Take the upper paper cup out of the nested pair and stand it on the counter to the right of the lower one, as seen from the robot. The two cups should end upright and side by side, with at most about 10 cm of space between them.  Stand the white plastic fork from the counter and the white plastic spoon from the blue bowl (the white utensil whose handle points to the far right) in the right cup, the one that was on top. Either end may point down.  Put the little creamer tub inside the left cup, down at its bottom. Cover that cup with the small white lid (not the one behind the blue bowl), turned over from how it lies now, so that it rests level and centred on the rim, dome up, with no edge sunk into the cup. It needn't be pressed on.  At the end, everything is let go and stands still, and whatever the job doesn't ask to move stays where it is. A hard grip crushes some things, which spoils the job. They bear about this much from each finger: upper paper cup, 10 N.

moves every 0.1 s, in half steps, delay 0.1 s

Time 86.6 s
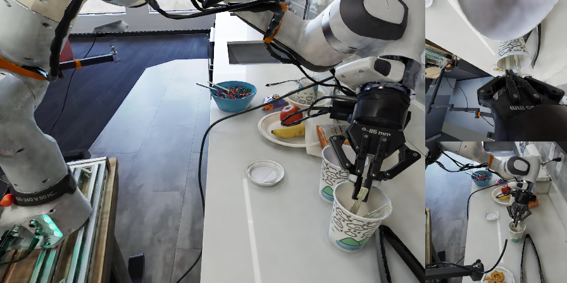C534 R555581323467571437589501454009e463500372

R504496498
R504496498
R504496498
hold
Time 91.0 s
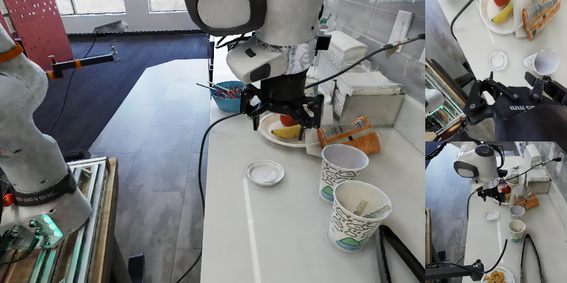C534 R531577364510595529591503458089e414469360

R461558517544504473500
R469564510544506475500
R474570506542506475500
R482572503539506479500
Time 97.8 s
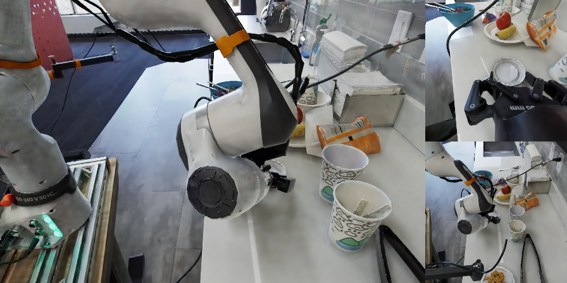C534 R529611375536556574590499457089e441480361

R496500500
R494500502
R496498502
R496498502
R496498502
R496498502
R496498502
R496498502
R496498502
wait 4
R500498500500500500460
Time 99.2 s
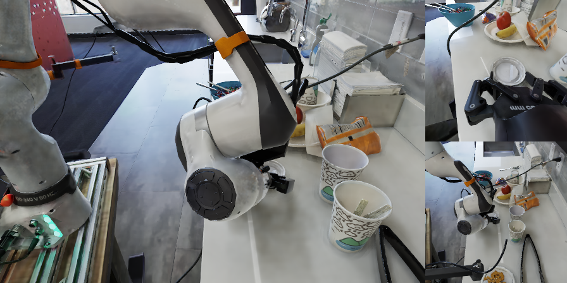C534 R529612374536556575590500457089e441480361

R500498500500500500460
R500498500500500500460
R500498500500500500460
R500498500500500500460
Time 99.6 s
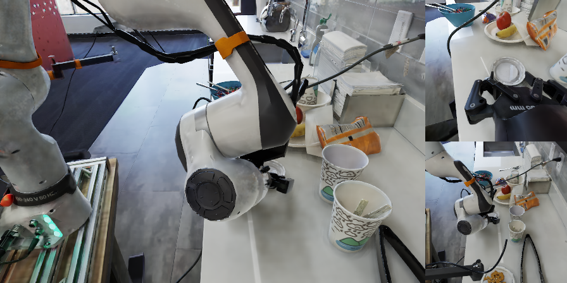C534 R529611374536556575590500457087e441480361

R500498500500500500460
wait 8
R500458500504500500490
R500418500510500497490
R500382500514500495490
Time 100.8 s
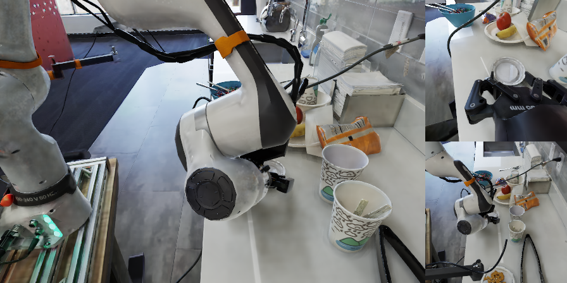C534 R529609375536555575590499457086e439479360

R498356498518500495490
R494388496497478462490
R492426497475456430490
R490468497459440403490
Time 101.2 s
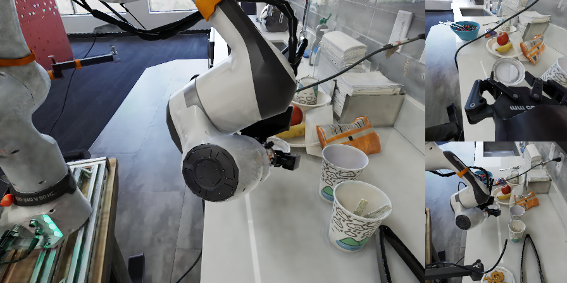C534 R530594375537550578592490462086e431475359

R490492499450430389490
R492504497445426384490
R496502496443426382490
R500500496443424380490
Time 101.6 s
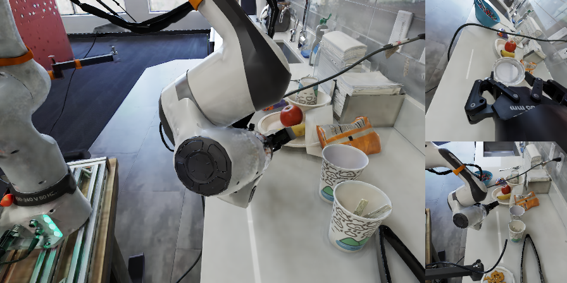C534 R529591375538549579578437502086e428473358

R502498496443424378490
R504498498443424378490
R504498498443424378490
R504496498443422376490
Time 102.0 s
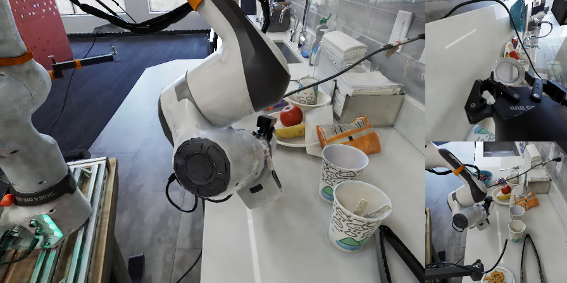C534 R529592375538549578512413549086e428473358

R504496498443422376490
R504496496443422376490
R506496496443422376490
R506496496441422376490
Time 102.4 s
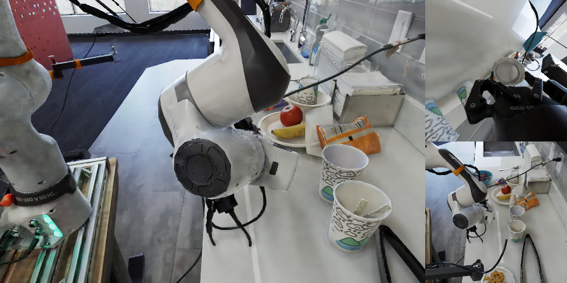C534 R529591375538549579444445561086e428473358

R504498496441422376490
R504508496457444411490
R504518494474466448490
R504526494488484475490
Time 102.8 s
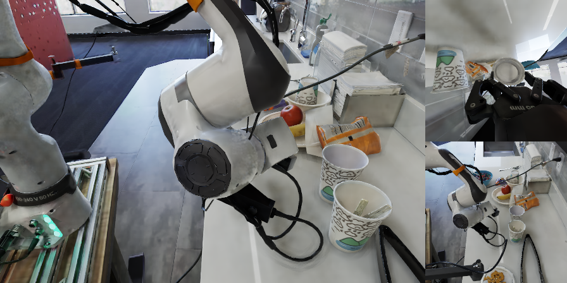C534 R529592375538549579413491548086e428473357

R506530494495492488490
R508532495498496494490
R510530495
R514526497
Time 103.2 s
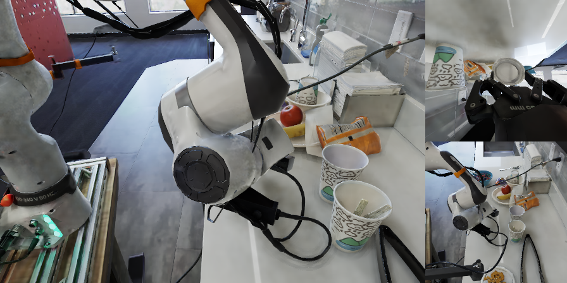C534 R527595375537550579410498543086e430474357

R516524497
R520520495
R520514495
R522508494
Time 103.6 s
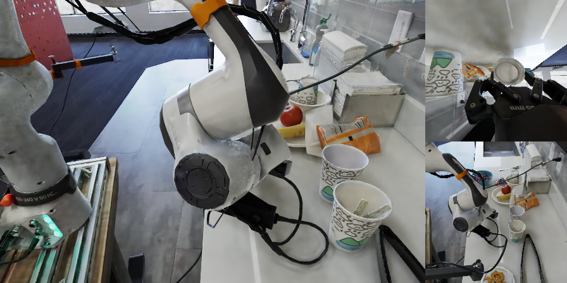C534 R526598375536551579409498542086e432475358

R522504494502502494490
R524502494502502494490
R524502496
R520504495
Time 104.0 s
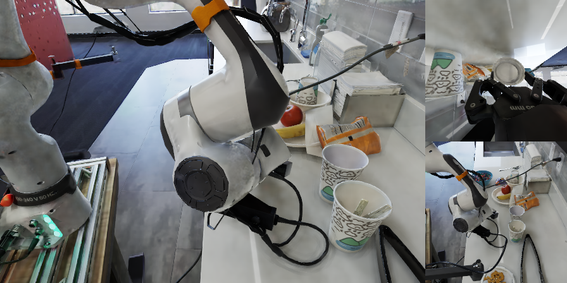C534 R527598375537550579410499543086e432475357

R514504497
R508504497
hold
hold
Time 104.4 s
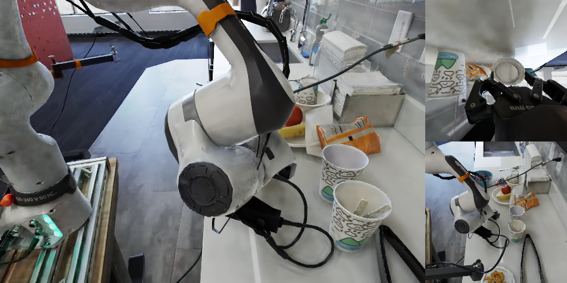C534 R529599374538549579410500543086e434476357

hold
R498496502
R498496502
R498496502
R498496500
R498496500
R498496500
R498496500
R498496500
R498496500
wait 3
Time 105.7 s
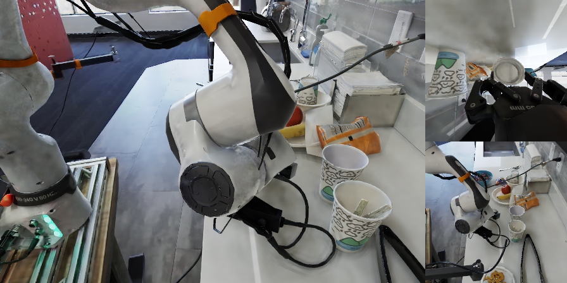C534 R530599375538549579410500543086e434476357

R496502500
R496502500
R496502500
R496502500
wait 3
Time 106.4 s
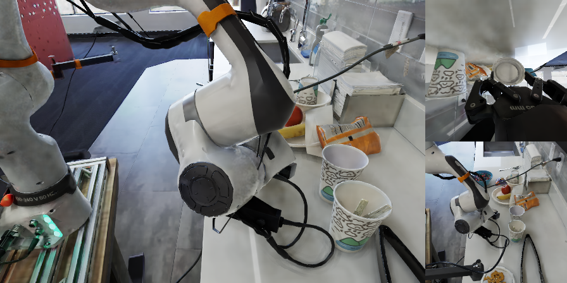C534 R529599375538549579410500543086e434476357

hold
hold
R500500500500500500514
hold
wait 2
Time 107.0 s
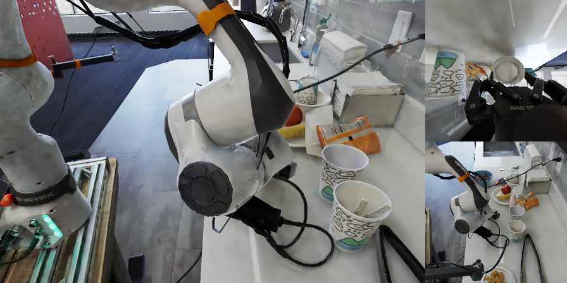C534 R529599375538549579410500543088e434476357

hold
hold
hold
hold
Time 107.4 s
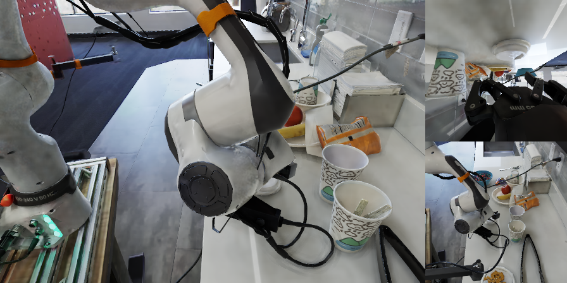C534 R529599375538549579410500543089e434476357

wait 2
R500498496486500507500
R497496492473500514500
R493494490459498521500
R492486495454498523500
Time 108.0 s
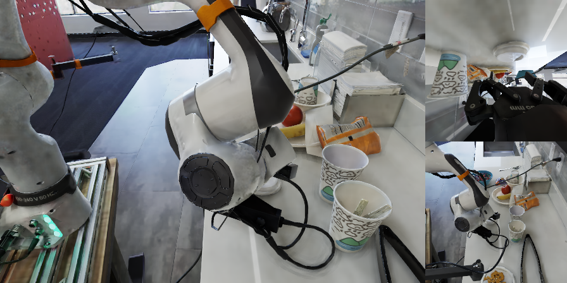C534 R529600373536555575410500544089e432475358

R492484497450498524500
R492488495450498524500
R490496495449498522500
R492502495449500522500
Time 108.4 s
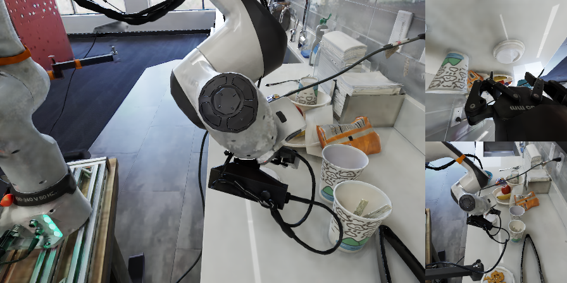C534 R528597372526577558410499543089e424472360

R494508494451500522500
R496512496451500522500
R498514496453500519500
R502516496453500519500
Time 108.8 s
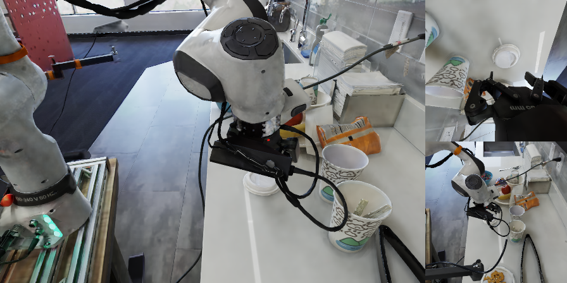C534 R527598371517590540410499543089e421471362

R504516498451500520500
R508516497451500520500
R514516499451500520500
R516520499451500522500
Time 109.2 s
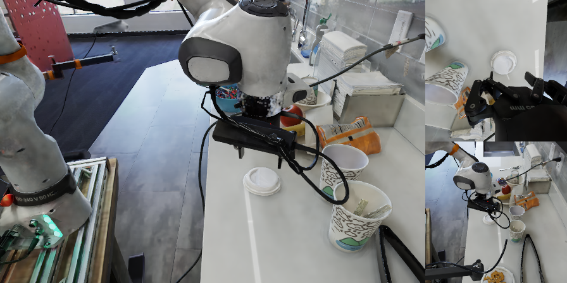C534 R525600370507599515410500543089e421471364

R516520499465500517500
R518518499479500512500
R516514495489500509500
R512510493492500507500
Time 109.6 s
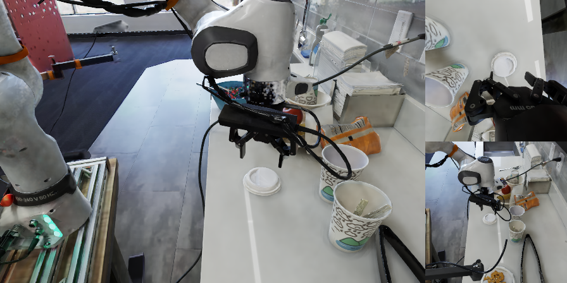C534 R525601371502600503410501543089e424472365

R512508493492500507500
R510506493492498505500
R510506495494498504500
R508506499
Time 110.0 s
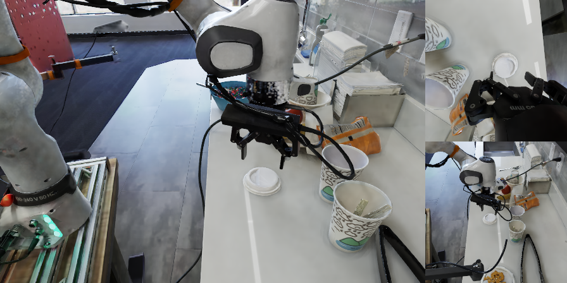C534 R526601370501600501410500543089e425472366

R504504502
hold
hold
R498498504
